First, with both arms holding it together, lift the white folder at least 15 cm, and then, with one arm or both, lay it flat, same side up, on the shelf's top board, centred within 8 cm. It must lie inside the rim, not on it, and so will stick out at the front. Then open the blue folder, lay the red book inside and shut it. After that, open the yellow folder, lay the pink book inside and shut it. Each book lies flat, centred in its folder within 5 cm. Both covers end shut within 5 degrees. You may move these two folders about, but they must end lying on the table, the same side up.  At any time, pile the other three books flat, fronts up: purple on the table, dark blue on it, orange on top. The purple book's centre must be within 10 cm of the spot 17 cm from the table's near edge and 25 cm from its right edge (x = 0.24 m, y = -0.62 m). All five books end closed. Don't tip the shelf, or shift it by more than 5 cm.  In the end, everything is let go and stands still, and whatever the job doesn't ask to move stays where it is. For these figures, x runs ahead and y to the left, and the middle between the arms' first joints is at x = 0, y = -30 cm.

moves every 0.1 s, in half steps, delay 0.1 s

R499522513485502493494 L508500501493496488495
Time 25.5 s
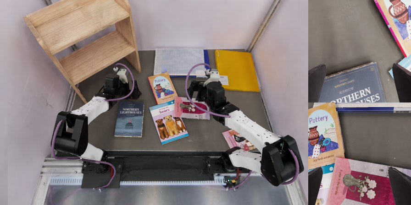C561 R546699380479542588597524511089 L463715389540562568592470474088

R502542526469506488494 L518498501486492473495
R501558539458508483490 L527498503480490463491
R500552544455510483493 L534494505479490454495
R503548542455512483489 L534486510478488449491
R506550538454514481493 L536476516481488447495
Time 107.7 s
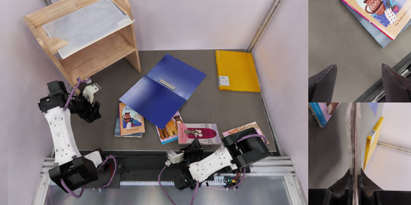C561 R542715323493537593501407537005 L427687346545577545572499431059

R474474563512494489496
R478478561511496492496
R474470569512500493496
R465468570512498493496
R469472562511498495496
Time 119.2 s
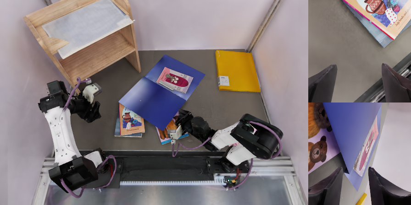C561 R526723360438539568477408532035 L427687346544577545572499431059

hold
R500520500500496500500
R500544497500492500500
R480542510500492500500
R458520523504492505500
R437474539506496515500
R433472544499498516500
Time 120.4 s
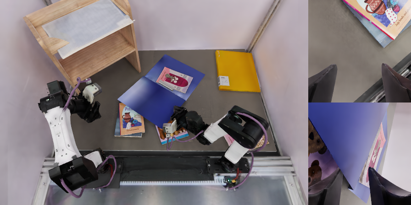C561 R520725366436540566487410542035 L427687346544577545572499431059

R498450521455514543500
R501456522452514543500
R503458520452512543500
R504458522452512543500
R505458524452512543500
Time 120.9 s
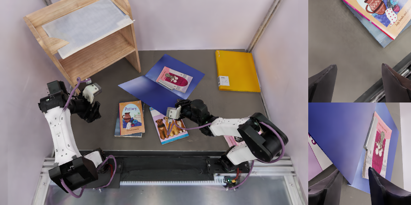C561 R523717372434539564514423562035 L427687346544577545572499431059

R506458525452512543500
R507458527453512544500
R508460529453510544500
R508462529453510544500
R508466531453510544500
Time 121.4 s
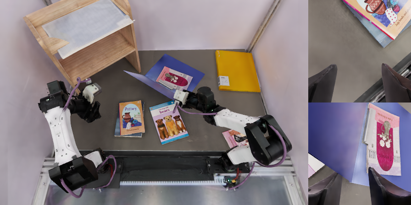C561 R528711379432540562538447576035 L427687346544577545572499431059

R507472530452508543500
R508484531449508542500
R508488531448508541500
R509490533448508541500
R511492532448508541500
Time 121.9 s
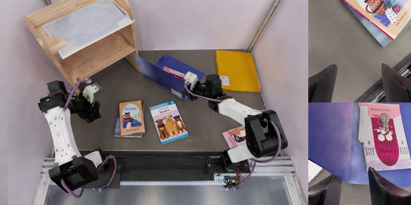C561 R533708387430540559555479580035 L427687346544577545572499431059

R511496532449508542500
R512500531451510541500
R510504530450510539500
R510504530450508539500
R511506532450508539500
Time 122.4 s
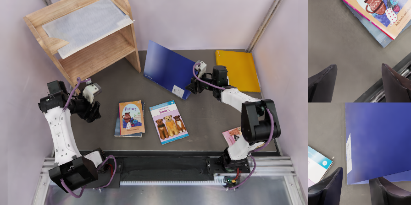C561 R539710395428541555566518573035 L427687346544577545572499431059

R510506530450508539500
R508510529450508539500
R507514527450510539500
R506516525451510538500
R505518524451510538500
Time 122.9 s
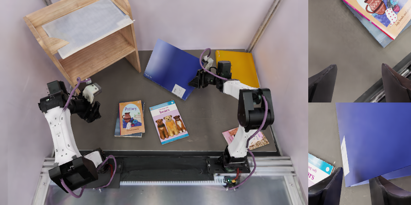C561 R544714402425542551566547558035 L427687346544577545572499431059

R504522522451510538500
R505524521450510537500
R504526519450510537500
R503526518450510537500
R501526514450510537496
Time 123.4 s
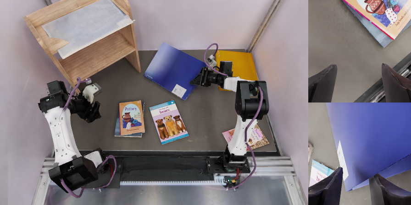C561 R547722407423543548560573533035 L427687346544577545572499431059

R501524512450510537500
R499522508450510537500
R499520506450510537500
R503514500453510534500
R506510495456508532500
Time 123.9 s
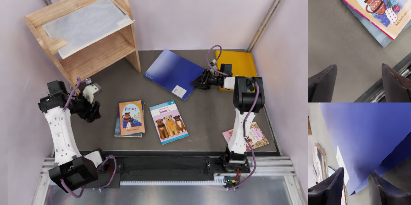C561 R549731409420542543547588500031 L427687346544577545572499431059

R521500482471504524500
R533490474483500517500
R541480465491498511500
R543472457494496509500
R541454455496502508500
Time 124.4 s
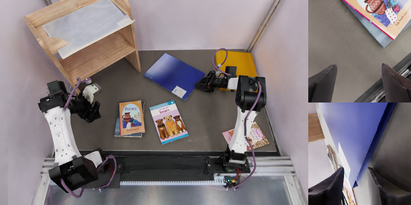C561 R556732407420542542540591486031 L427687346544577545572499431059

R539434459500510507500
R536432471503526508500
R533444481505538506500
R537464493504548505500
R545476504504554502500
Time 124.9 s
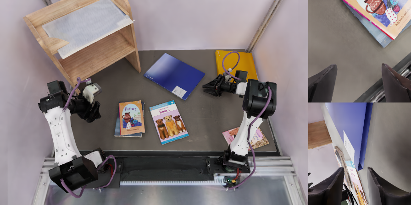C561 R564726399425542552535591477031 L427687346544577545572499431059

R553476515506556501500
R559472519508558501500
R563468518510560500500
R562468517509562499500
R562470514509562499504
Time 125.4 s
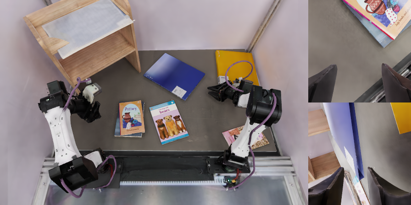C561 R573727397449544574523590463031 L427687346544577545572499431059

R563468516510562497500
R567472513510562497505
R568474512509564499500
R570472511509564499500
R571472510509564499500
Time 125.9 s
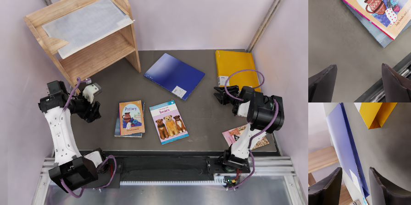C561 R582727396475545586511589456036 L427687346544577545572499431059

R555470511509548499500
R553472508508546497500
R546474506508542497500
R541478502508540497500
R528480504508528497500
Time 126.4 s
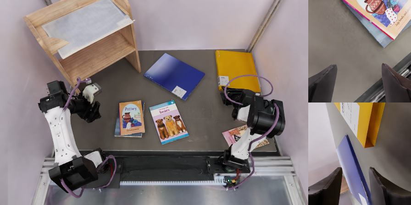C561 R592726396501546589499589454036 L427687346544577545572499431059

R522480506509524499500
R519478506509522499500
R518478504507524500500
R517478503506524498500
R520478503508524497500
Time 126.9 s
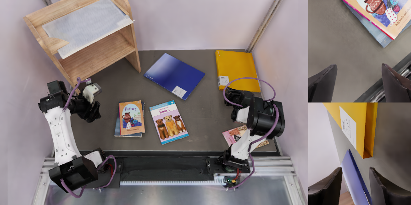C561 R597726395515546588493589455036 L427687346544577545572499431059

R516482501506520498500
R510486500504514499500
R502484503506508498500
R498484504506504498500
R495486504
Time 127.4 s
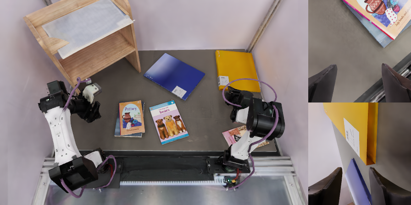C561 R600725395523546586489589456036 L427687346544577545572499431059

R495486504
R495486504
R498486504
R500490503
R501496502
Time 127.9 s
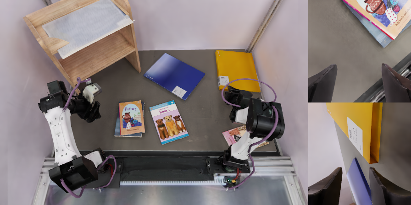C561 R599724395524544587489590458036 L427687346544577545572499431059

hold
hold
hold
R499504498
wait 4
R504514509503498500500
R511528519506496498500
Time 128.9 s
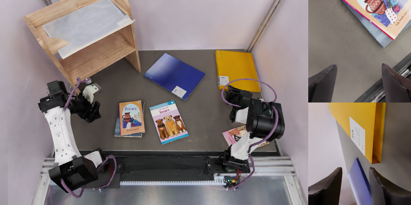C561 R599723396524542587490591459036 L427687346544577545572499431059

R517540527509496499500
R524542532510496497500
R519512533515496497500
R522484543520496493500
R516484543515496494500
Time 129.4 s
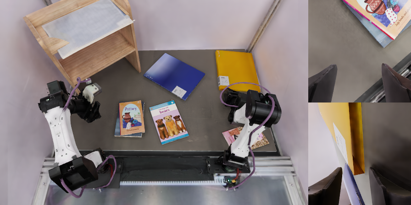C561 R600732398522542588489591459036 L427687346544577545572499431059

R514486537511498495500
R513492535508498494500
R512494531505498496500
R512496531505498496500
R512498531
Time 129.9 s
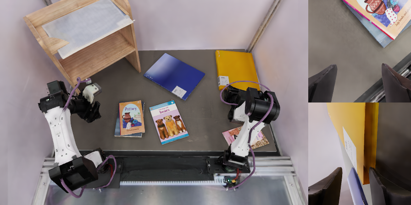C561 R601731403522537590491593464036 L427687346544577545572499431059

R511500529
R511502529
R511504525
R507504520
R506504515
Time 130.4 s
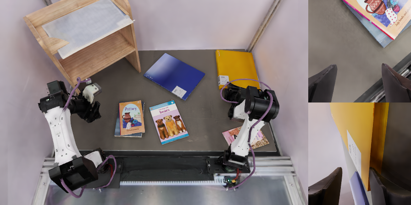C561 R602730406522535591491594466036 L427687346544577545572499431059

R507504512
R507504512
R505504514
R504502509
R504502505
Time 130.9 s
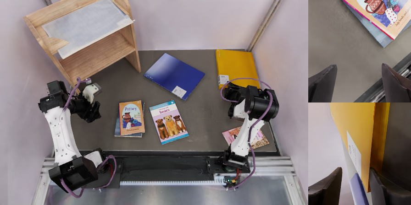C561 R602730408522535591491594466036 L427687346544577545572499431059

hold
hold
hold
hold
R499500498502500499493
R500498497504502499493
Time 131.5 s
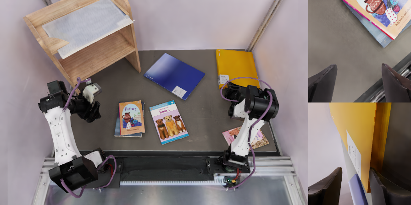C561 R602730408522536591492593465036 L427687346544577545572499431059

R500496497506502498483
R500488497510502497488
R500486497510502497482
R502480496513502498490
R502480496513502498484
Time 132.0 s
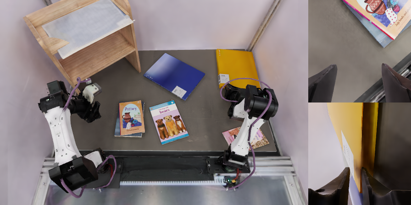C561 R602732408522535591492594466012 L427687346544577545572499431059

R501482494510502497491
R500488493507502500493
R499498488503502500494
R500502490500502500494
R499472478512502499494
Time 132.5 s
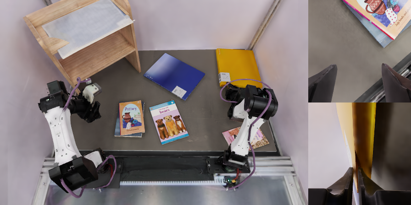C561 R602729408523530593494596471006 L427687346544577545572499431059

R499442468525500497494
R498434464523496481494
R498426470518490464495
R498424477515488449495
R493432478511484440496
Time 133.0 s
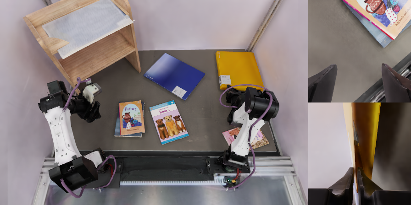C561 R602725402524523594501597476005 L427687346544577545572499431059

R489450481507484438496
R488462484503484436497
R488466487503484436497
R485466486500484436497
R482466486500484436497
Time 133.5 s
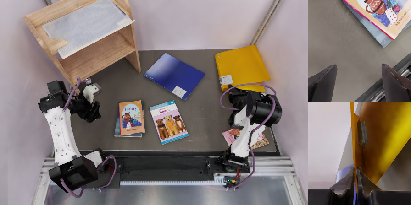C561 R601718398522513597534592480003 L427687346544577545572499431059

R481468487500484436497
R482472489500484436497
R480476490499486434498
R477476492499486434498
R474478494499486434498
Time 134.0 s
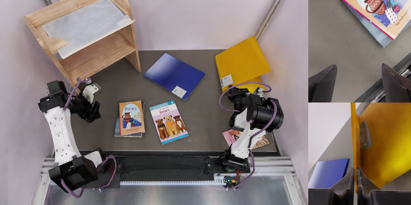C561 R600715395519508598565574482003 L427687346544577545572499431059

R472480496500486436498
R472482496500486436498
R472482496500486436498
R470482497498486437498
R470482497498484437498
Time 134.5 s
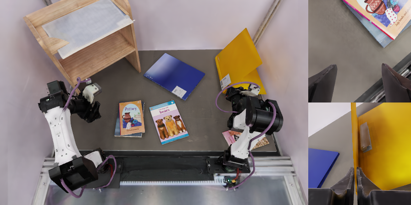C561 R597713394514503599587546486003 L427687346544577545572499431059

R470484497498484437498
R469484498498484437498
R467486499498484437498
R466488500498484437498
R464488499498486437498
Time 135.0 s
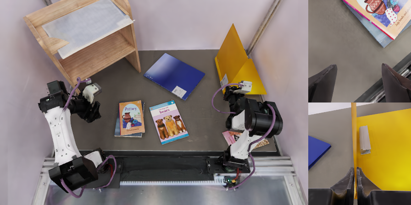C561 R593711393508501600599512492003 L427687346544577545572499431059

R464490499498486437498
R467490499498486437498
R470490500500486438498
R473492500500486438498
R473492500498486440498
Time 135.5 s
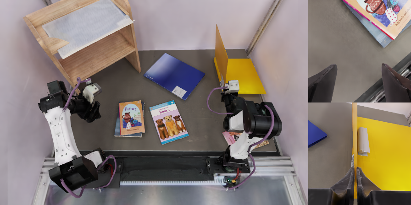C561 R589712393500503600596473501003 L427687346544577545572499431059

R473494500498486440498
R470496500498486440498
R470500500500486438498
R470502500500486438498
R472506498500486438498
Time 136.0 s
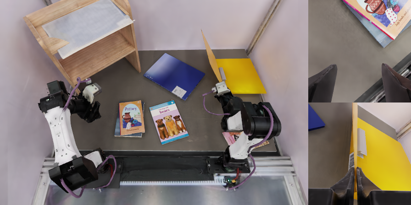C561 R586712393495505600583445507003 L427687346544577545572499431059

R474508499500488438498
R477510499501488440498
R477512499501488440498
R479514498501486440498
R479516498501486440498
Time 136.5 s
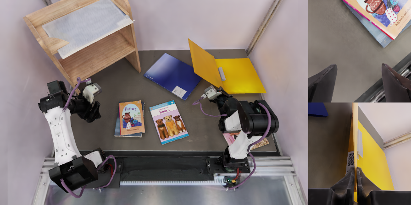C561 R583714393490509599558419513003 L427687346544577545572499431059

R480520497499486441498
R480530497495486442514
R482540496489486444506
R483552497483486446510
R486556498481486447500
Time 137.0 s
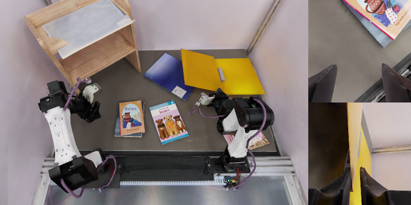C561 R581720392487519597523405521009 L427687346544577545572499431059

R490546503482492461511
R491536509484500475508
R493520515487504485513
R493512520490508493508
R494512522489510495512
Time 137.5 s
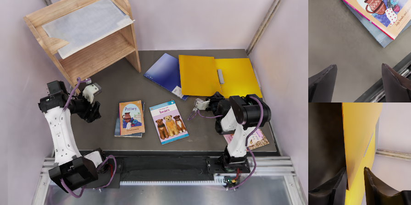C561 R581728391489532594507406533025 L427687346544577545572499431059

R497510522488512497507
R496504501492508499505
R497504475494506499500
R495488456496506501500
R494472448497506502500
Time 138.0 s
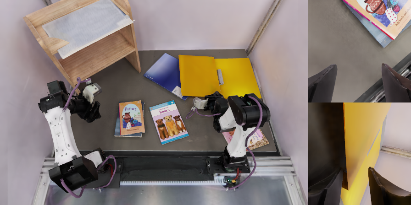C561 R581731390494538592505408538034 L427687346544577545572499431059

R495428469495514504500
R497402485491520504500
R500434493486518505500
R502480493482514503500
R505538486473510500500
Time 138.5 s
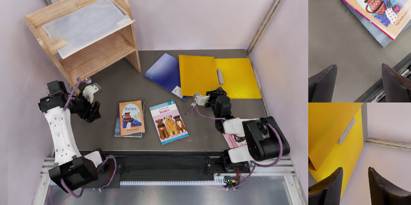C561 R580711387500531595509405531034 L427687346544577545572499431059

R501552484474506499500
R497526492486504501500
R494508499494502502500
R494502502
R495496506
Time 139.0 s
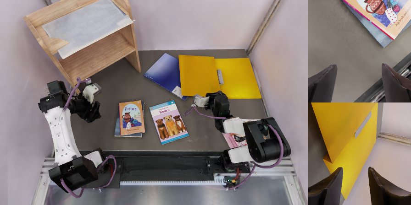C561 R581718384503542591509410542034 L427687346544577545572499431059

R496492508
R496492505
R498496501
hold
hold
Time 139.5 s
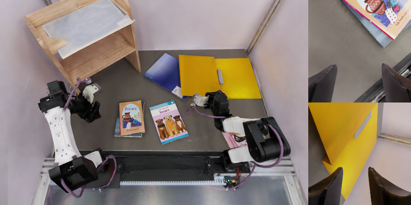C561 R580718385503542591510410542034 L427687346544577545572499431059

R523486498498512511500
R548476495495524521500
R569470489494536529505
R581468485495544534500
R578486475492544536505
R576502469487546537500
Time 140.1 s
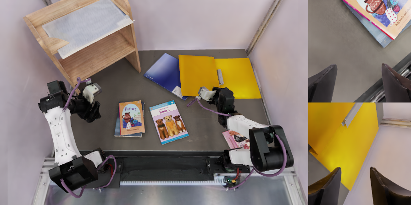C561 R588712385512543590528412538039 L427687346544577545572499431059

R576506465487546537500
R573502464490548537500
R570500461493548538505
R568500458496548538505
R565500457497548537506
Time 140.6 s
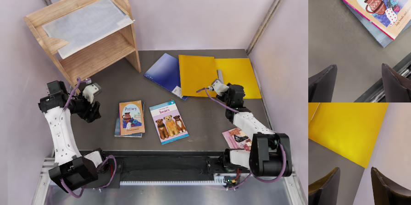C561 R603711379527552581558424529045 L427687346544577545572499431059

R561500455499548536500
R559500455500548534500
R557500453502550533500
R556502451504550532500
R553502451505552534500
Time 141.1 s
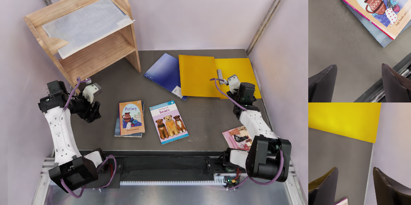C561 R614711372539558571578438509047 L427687346544577545572499431059

R552502449506552532506
R549502449508552531506
R548502447508552529507
R544504445508552529500
R543504447510552527500
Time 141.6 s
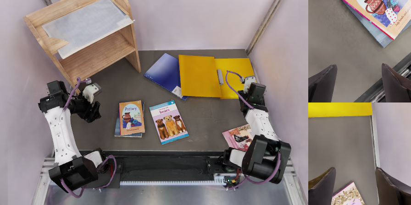C561 R622713364548564560586453481055 L427687346544577545572499431059

R540506446512554526500
R539506444512554526500
R537508446513554525500
R536508444513554525506
R534510445514554522506
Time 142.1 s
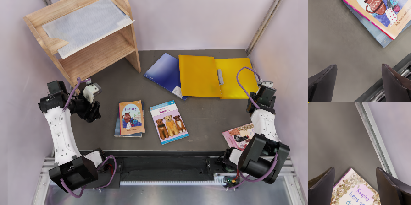C561 R629715356554569548583467454056 L427687346544577545572499431059

R530512446514554522507
R527512446515554521500
R526516444515556521500
R525520442514556519500
R522524442513554518500
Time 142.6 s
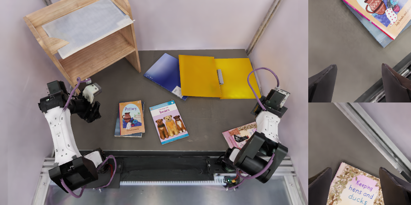C561 R635718346559573535564484425064 L427687346544577545572499431059

R517526445510548517500
R511528450506540515500
R504532455503534515506
R500536460501528512506
R499538461499524513500
